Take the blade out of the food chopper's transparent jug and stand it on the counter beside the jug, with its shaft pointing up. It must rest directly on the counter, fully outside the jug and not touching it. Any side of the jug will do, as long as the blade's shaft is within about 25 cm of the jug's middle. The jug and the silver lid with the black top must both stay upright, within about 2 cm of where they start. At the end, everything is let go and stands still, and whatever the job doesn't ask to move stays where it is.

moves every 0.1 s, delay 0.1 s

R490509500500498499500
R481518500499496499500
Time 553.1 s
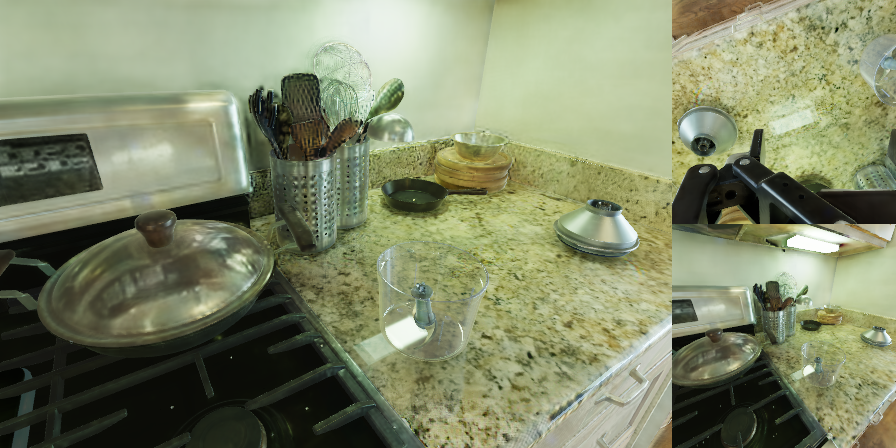C527 R588503344490599511402492480088e650438230

R470527500499493498500
R463533501499492498500
R460536501498492499500
R468528501498494500500
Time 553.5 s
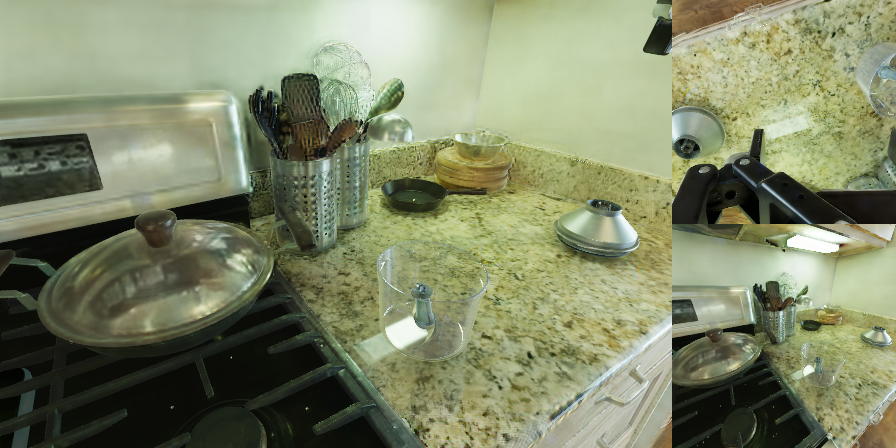C527 R581510343492599510404495474088e649436234

R468527501498494500500
R466527501499493500500
R462530501499492500500
R468525500499493500500
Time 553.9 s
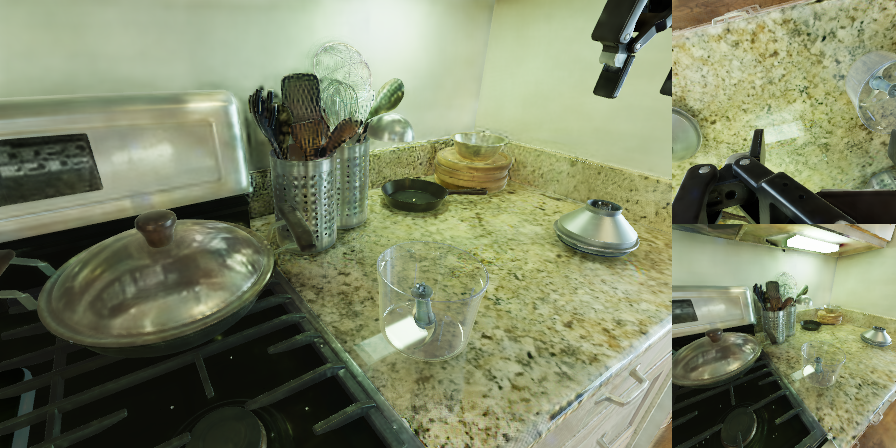C527 R571520344493599508406496467088e645432242

R467526500498493500460
R465527501498493500460
R461529501498492500460
R466522502498493500466
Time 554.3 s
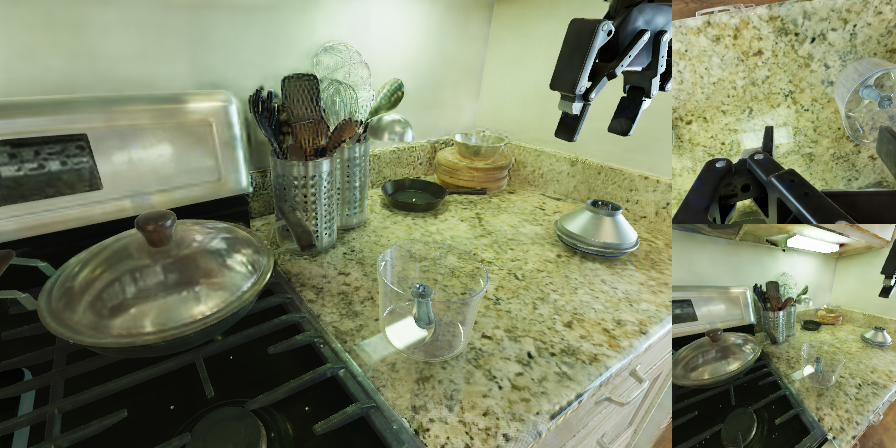C527 R563529343495600506408498460065e640430249

R464523503498493500476
R462524504498493500486
R459527504498492499495
R466523504499493499500
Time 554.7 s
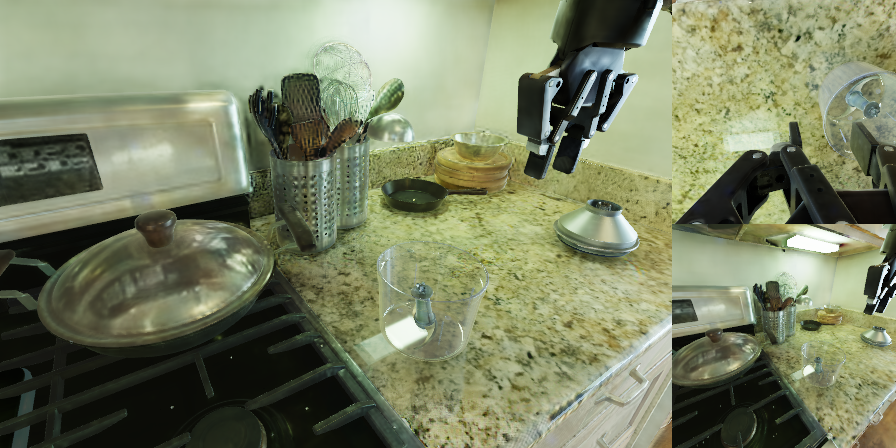C527 R555536343496600504410498455041e635429257

R465524505499493499500
R464526506499492499500
R462528506499491498500
R468523506500492498500
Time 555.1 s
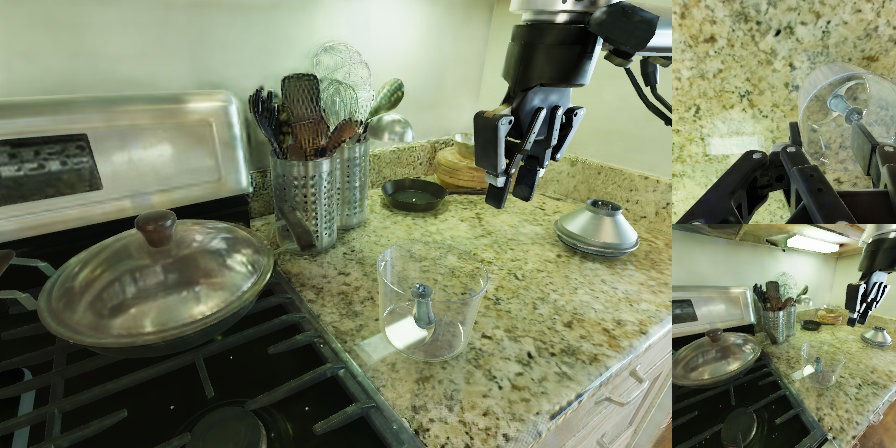C527 R545545342496600502414498449041e627429267

R467524507500492498500
R467523507500493498500
R468522506500493498500
R470520506500494499500
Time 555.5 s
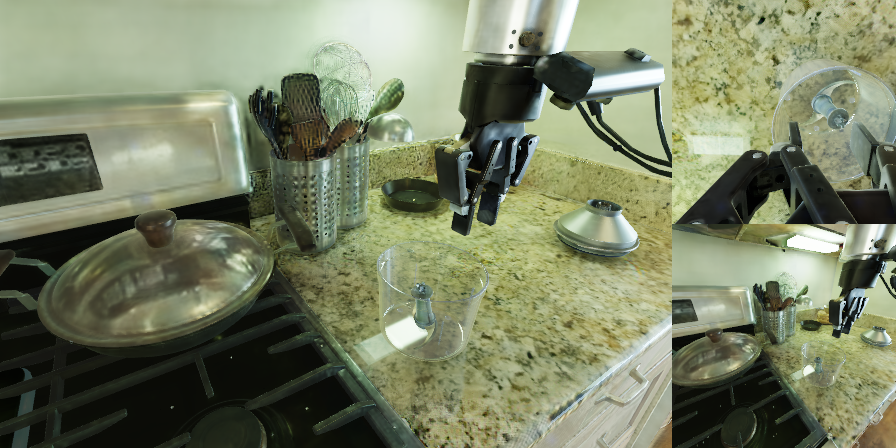C527 R537552342498600500418499442041e620430275

R474517506500496499500
R478513506501497499500
R481510506
R484507505501498499500
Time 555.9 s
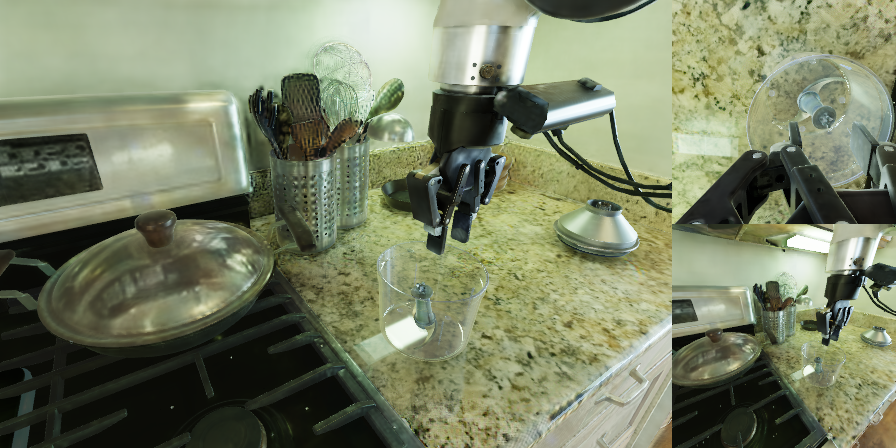C527 R531558342499600499421499439041e615432281

R485506504
R487505504
R487505504502499500500
R487505504502499500500
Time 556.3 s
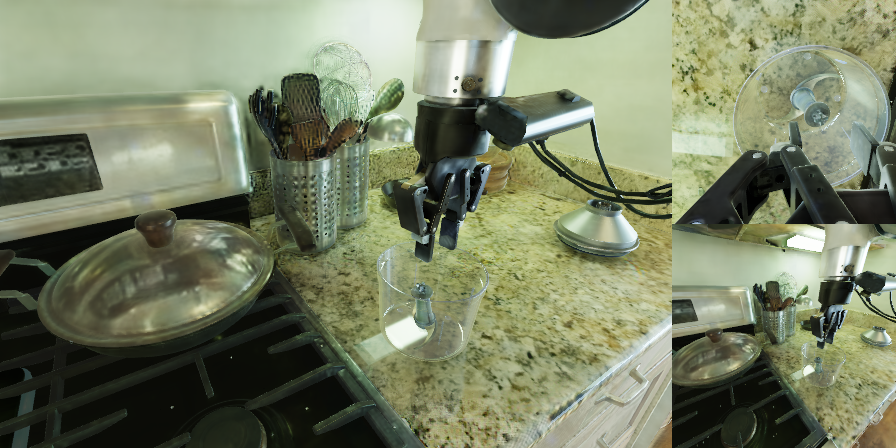C527 R529560342500600498422499437041e613433284

R489503504
R492501504
R493499504
R495498504
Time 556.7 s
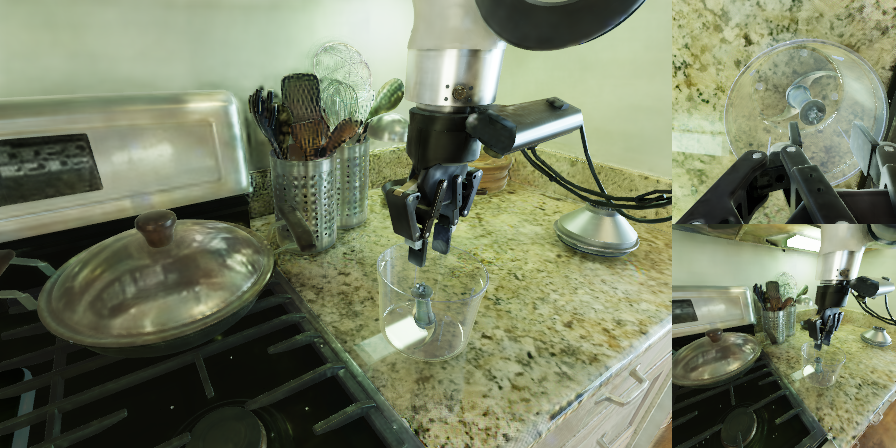C527 R527561342500600498423499436041e612434285

R495498504
R495498503
R496499502
R497500501
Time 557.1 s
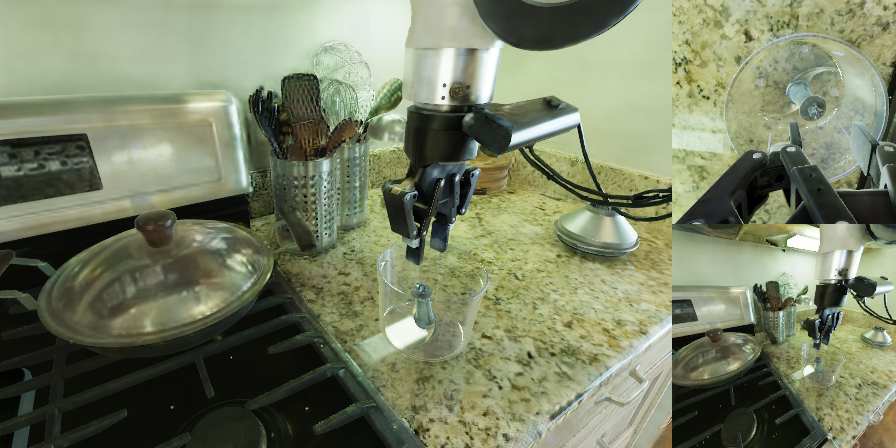C527 R526561343500600500423500437041e611434286

hold
hold
hold
hold
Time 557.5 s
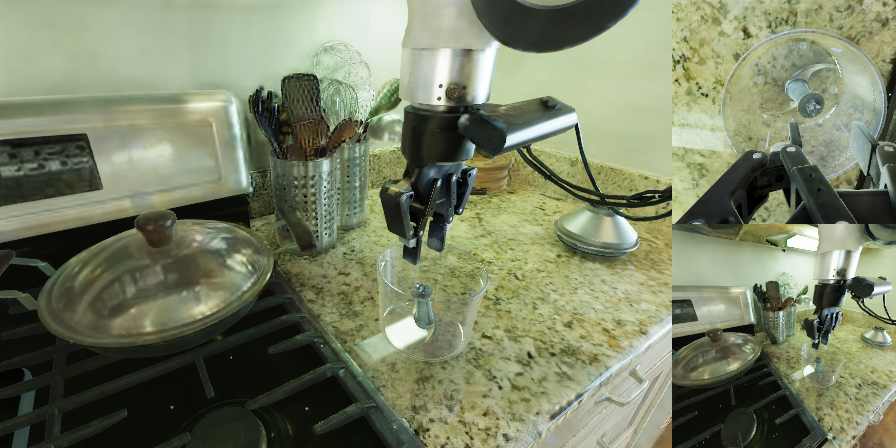C527 R526561343500600500422500437041e611434286

hold
R502507501
R503514501
R505523501
R506528500
R507524500
R508522500
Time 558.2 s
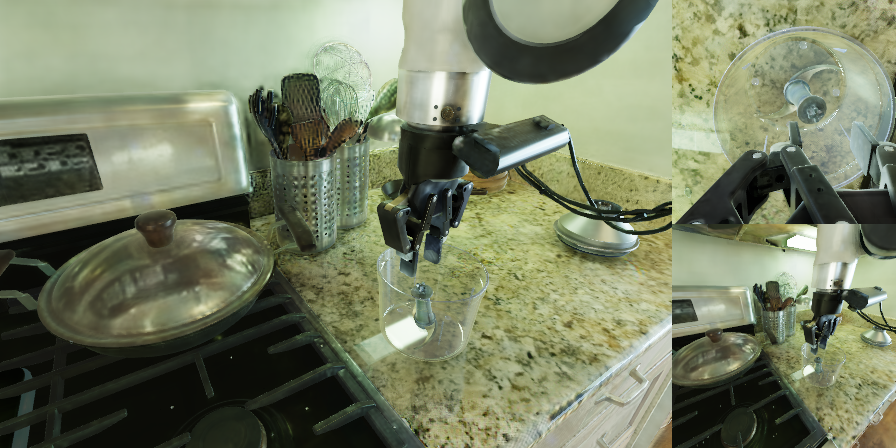C527 R525566343500600500423500437041e609436289

R508518501
R508515501
R508513501
R508512501
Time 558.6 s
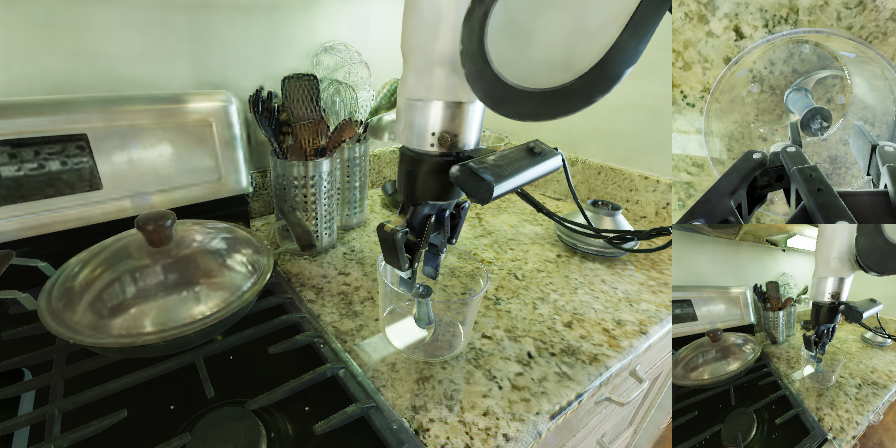C527 R526572343500600499423499437041e607437292

R507511500
R507511500
R507511500
R508509500
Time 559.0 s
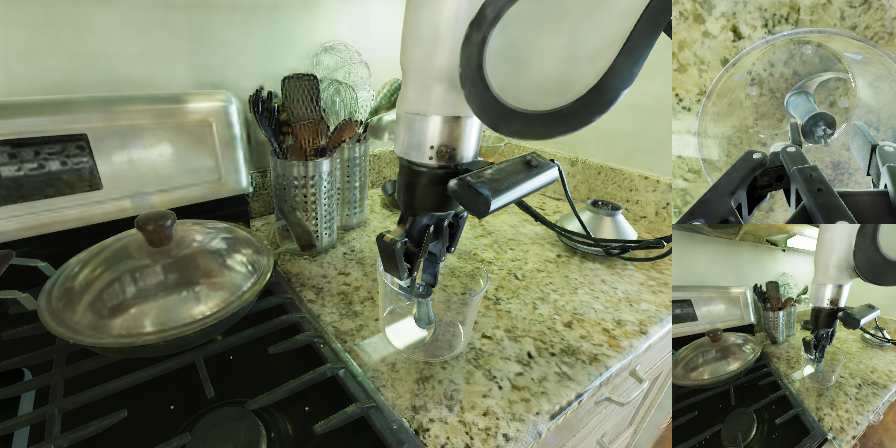C527 R526575343500600499423499437041e606439293

R508506500
R508503500
R507501500
R507500500
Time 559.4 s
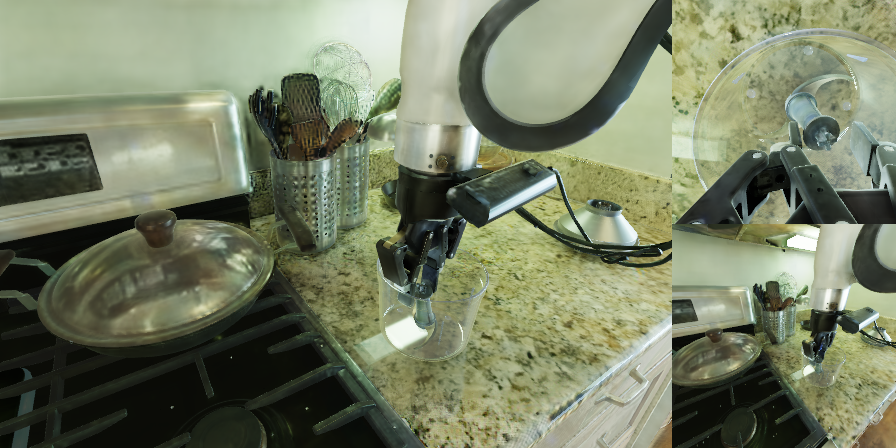C527 R526577344500600499423499437041e605439294

R507500500
R505499499
R504498499
R502496499
